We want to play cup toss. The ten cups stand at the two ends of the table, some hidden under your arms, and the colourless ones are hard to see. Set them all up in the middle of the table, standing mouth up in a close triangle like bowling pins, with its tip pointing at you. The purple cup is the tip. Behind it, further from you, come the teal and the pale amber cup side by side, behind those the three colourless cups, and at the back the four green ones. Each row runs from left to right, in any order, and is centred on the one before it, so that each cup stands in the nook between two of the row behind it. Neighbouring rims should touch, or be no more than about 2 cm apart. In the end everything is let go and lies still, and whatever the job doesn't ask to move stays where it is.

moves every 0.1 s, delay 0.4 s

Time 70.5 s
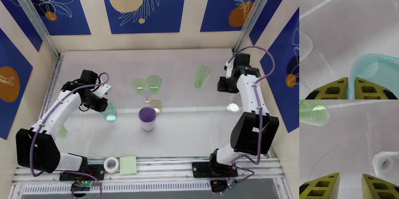C560 R586704378504592538599501488025 L438710358519595526588495453005

R526488478502496503500 L537490525506505497496
R520487482502497502500 L528490521506503497496
R519488486503496502500 L528491520506502497496
R520489489503495503500 L530491520506502497496
R524491489503496503500 L536492521506504497496
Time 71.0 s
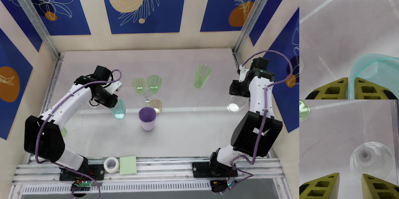C560 R600704371505593537599501483025 L450710363520595524584496446005

R519494490502496503500 L528493519506502497496
R507498495502495503500 L523493516506501497496
R500499498503494503500 L520493515506500496496
R498499500503495503500 L521493515506500496496
R499500501503495503500 L520493514506500497496
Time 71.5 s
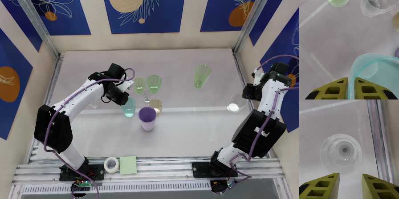C560 R613703366507593537598501479025 L462712367522595523580496440005

R500501501503496503500 L517492514506500497496
R500501501503497503500 L515491514506500497496
R500500502504497502500 L513491514505500496496
R500500502504497502500 L513491514505500496496
R501501502504497502500 L514491513505500497496
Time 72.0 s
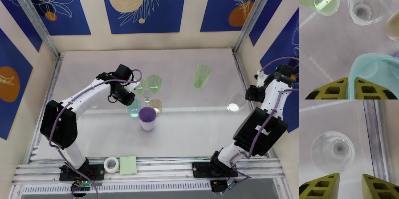C560 R615705365506593536598501481025 L468715368523595523578496438005

R500502502504497502500 L514490512505500497496
R499501501504497502500 L511489511505499497496
R497500501504497502500 L507488511505499496496
R496500500503497503500 L505488511505499497496
R496500499503497503500 L505488511505499497496
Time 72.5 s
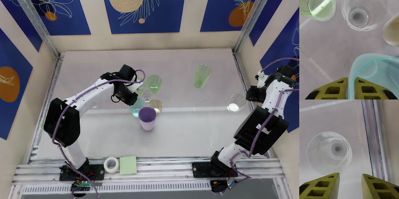C560 R617706365506593536598501481025 L471716370523595522578496437005

R496500499503497503500 L505488511505499497496
R496500499502497502500 L504490510505499497496
R496499500502497501500 L503493507504499498496
R498497501 L501495504
R499497500 L500496502
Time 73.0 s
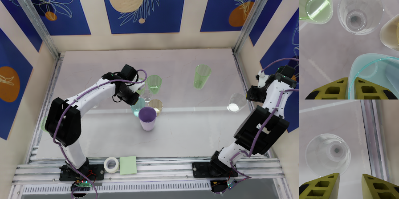C560 R617706366506593537598501481025 L472716370524594523577496437005

R500497500 L500497501
R501497500 L500497500
R501497499 L500497500
R500497499 L500497500
R500497499 L499497500
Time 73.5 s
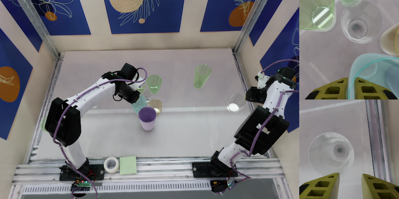C560 R616707366502592538599504484025 L474715372525593527578497437005

R500497499 L500497500
R500498499 L500498500
R500498500 L500498499
L500498500
L500498500
L500498500
R501508503500501500516 L501500500499500500496
R502517506500501500516 L502503501
R502526508500501500509 L503506501
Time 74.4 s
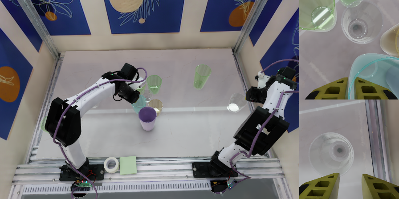C560 R616707366502592539599504484025 L474714372525593527578497437005

R502528510 L503510500497500501496
R503523510 L502511500497500501496
R503523511 L503513500497500501496
R502524511 L503516500496501501496
R500525509497501502500 L502517500496500502496
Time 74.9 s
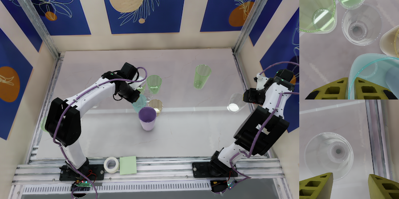C560 R616710366503592540599503484041 L474714373526593528578497437005

R500524508497501502500 L502518499496501502496
R500522507497501502500 L502519500496500502496
R499522507497501502500 L502520499496501502496
R499521506496501502500 L502521499496501502496
R498522505496502502500 L502522499495501502496
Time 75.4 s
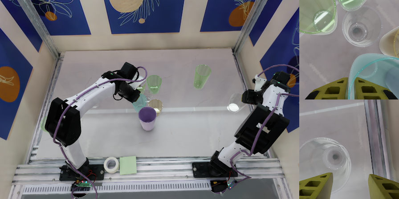C560 R617715368504591541599502484041 L474713373526592528578497437005

R499522505496502502500 L501523498495501502496
R499522504496502502500 L501524497495500503496
R499519503496502502500 L500522497495500502496
R499517502496502502500 L500522497495500503496
R498515502496501502500 L500522496495501503496
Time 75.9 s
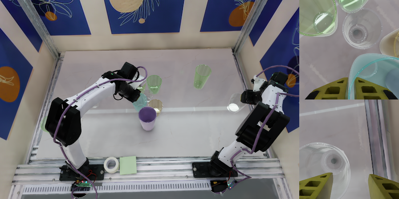C560 R618718370504591542599502485041 L475714374526592529578497437005

R498515501496501502500 L499523496495501503496
R498515501496501502500 L500522496495501503496
R499513500496501502500 L499520495495501502496
R500508499497501501500 L499514495496501502496
R500503499 L499507495
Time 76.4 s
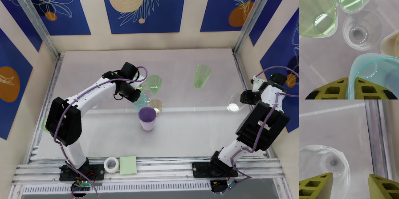C560 R618719371504591542599503485041 L475714374527592529578497438005

L500503497
L500501497
L500501498
hold
hold
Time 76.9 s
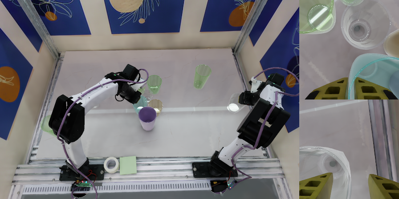C560 R617723371503592539599504484041 L475719374524594525578497438005

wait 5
R500499500500500500460 L500500499500500500521
R500499500500500500460 L500500499500500500521
R500499500500500500482 L500500499500500500516
R500499500500500500495
R500497500500500500495 L500498499
R500496500500500500495 L500497500
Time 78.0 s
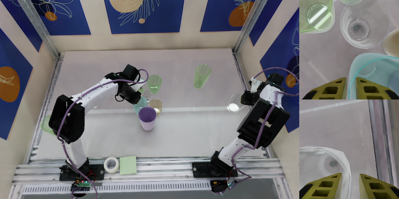C560 R617723371503592539599504483013 L475719374525594525578496438016

R499489500 L498491498
R498481501 L496485497
R487473502 L492473494
R477466506501498500495 L488462492
R465467507502498499495 L482456494502498499500
R460468507504498499495 L477455496503497498500
R459471507504499499495 L472460497503496498500
R458479505503499499495 L464468500502493499500
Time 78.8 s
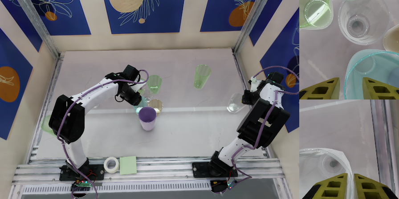C560 R615722371502593536599504484006 L474719372523595523578496437024

R457487502501499500495 L459473500502492500500
R456491500500499500495 L456476500502491500500
R471491498 L466481497502494500500
R472490499502501500495 L465487495501493500500
R470490500502500500495 L463490495500492500500
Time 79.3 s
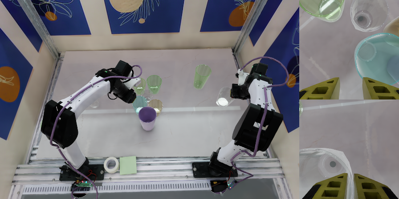C560 R598715376500592538600503492006 L467710371524594525580496440024

R461490501502498500495 L456490496500490500500
R469489501 L464488497501492500500
R471489501503500500495 L465488496501492500500
R470489502503500499495 L465488496501492500500
R462488504503498499495 L457489496501490500500
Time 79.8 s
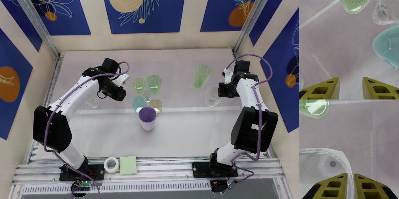C560 R585715378498593537600504496006 L456707372522594527584496447024

R471488503503499500495 L466490495501492500500
R474487505503500500495 L467490495501492500500
R473487508504500500495 L466490495501492500500
R465486511504499499495 L458490495501490500500
R471486511504498500495 L466489494501492500500
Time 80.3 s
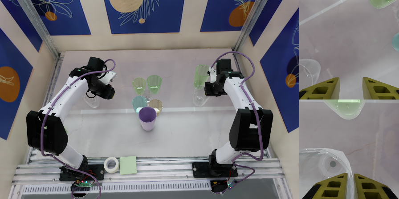C560 R567714379494593535600504505006 L441706373518594531591496458024

R472488513503499500495 L468489494501493500500
R472491513502500500495 L467490494501493500500
R464491514502499500495 L459490494501491500500
R470491510 L468490494501493500500
R471493510503500500495 L471492494502494500500
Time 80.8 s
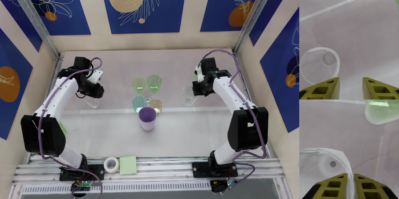C560 R553713380492593536599504511006 L429705374514593533595497468024

R471494511503501500495 L472494495502495499500
R465496513503500499495 L468495496502494499500
R470494512 L473494498502495500500
R476495512503501500495 L484497499502497500500
R482496512504503501495 L490500501
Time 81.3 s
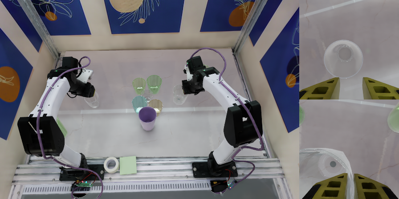C560 R541713382490593535599504515006 L417705375511593534597497477024

R483497512504502501495 L491502502
R483497511504502501495 L490501504502498500500
R484495513505502501495 L491501505503498500500
R486492515506502501495 L492502505503498500500
R487491516507502502495 L492503505502497500500
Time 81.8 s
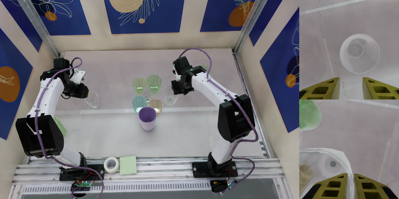C560 R529716383490594533598504519006 L410706374510593534598496481024

R488491516507501502495 L491502505502497500500
R488491516507501502495 L491501506502497500500
R487492516506501502495 L491502505502497500500
R489490516506501502495 L492502504
R492489516507502502495 L492501503
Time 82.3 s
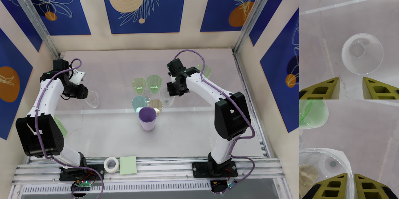C560 R525718382491594532598503519006 L409707374510593535598496482024

R494489515507502502495 L492500503
R495489515506502502495 L493500503
R495489514506501502495 L495500503
R495489514506501502495 L497500502
R496490512506501501495
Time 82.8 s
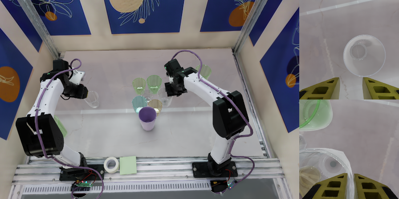C560 R522719383491594532598503519006 L408708375510593535598496482024

R498493509504501501495
R499497505
R499499502
hold
hold
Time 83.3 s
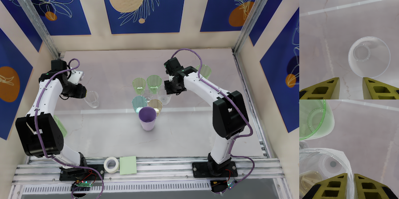C560 R521717385490593536598504519006 L407708375509593537599497484024

hold
R499503500 L501509503500500500514
R497506500499500499495 L502517506500500500514
R496508500 L502526509499500500507
R496509500 L503527511
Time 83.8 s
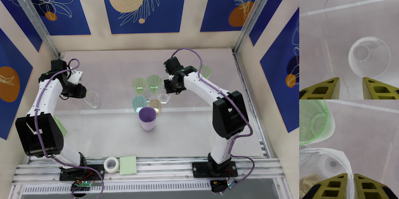C560 R521716386490592537598504518006 L407708376509593537599496484024

R498506500499500499495 L503517510
R499505500 L503513510
R500506499 L503510510503500501500
R499505499 L504510508
R499506499 L504511506
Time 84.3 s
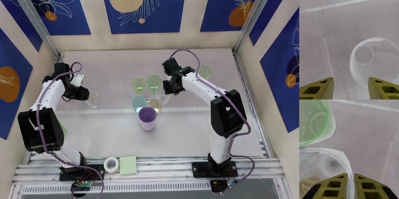C560 R520719387490593536598503518006 L406716377510593534599496484037

R500507498 L505509506
R501508497 L505509506
R501508496 L505507504
R502509496 L506507504
R502511495 L506507504
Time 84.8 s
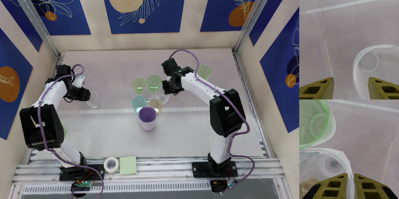C560 R519720387491593537598503518006 L406721379509593536599496485037

R503512494498500498495 L506508504
R503511494498500498495 L505506502
R503511493497500498495 L504504501
R503511493497500498495 L505501501
R504511493497500498495 L504501501
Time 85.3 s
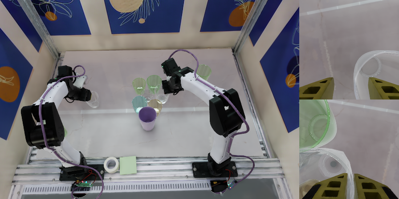C560 R519720388490592538598503518006 L406723381509593537599496484037

R503510493497500498495 L505501500
R504509493497500498495 L505501500
R503508494 L504501500
R502506495
R502503497
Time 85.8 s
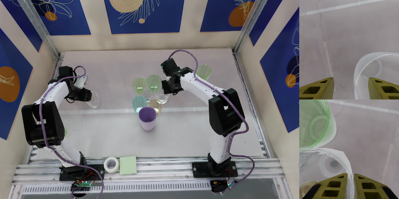C560 R519720388491592538598503518006 L406724381509593537599496484037

R501501498 L498501500
L498501500
hold
hold
hold
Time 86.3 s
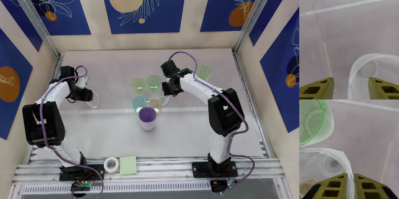C560 R519722387492593536598502518006 L408724381510593537599496484037

hold
R501500499500500500520 L500500500500500500462
R501500499500500500520 L500500500500500500462
R501500499500500500516 L500499500500500500484
hold
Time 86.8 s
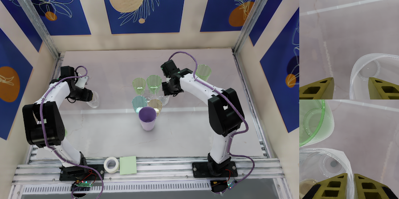C560 R519722387492593536598502518006 L407725381509593536599497484037

R501499499 L500498500
R501497499 L500497500
R501489496 L500492500
R502481493 L501487500
R507467491 L506479500
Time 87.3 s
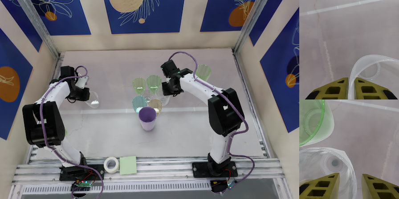C560 R519723387492593536598502518025 L407725381509593537599497484005

R511453489 L512472501500501500496
R520444497 L521469503500503500496
R529441506504500502500 L527470502500504499496
R533450509503499502500 L527474500500504499496
R539461510 L528479499500504499496
R537466509501496501500 L529481500500504500496
R536465510502495502500 L532482502500505500496
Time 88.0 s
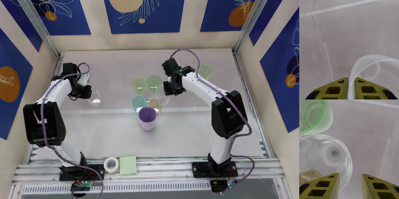C560 R522716384493594534598501517025 L412720383509593536598497482005

R525468508503494502500 L524483502500503500496
R525468509503494502500 L523487502500503499496
R527469510502493502500 L524490502499504500496
R533467513502494503500 L529491503498505500496
R527474511502495502500 L524491503499505500496
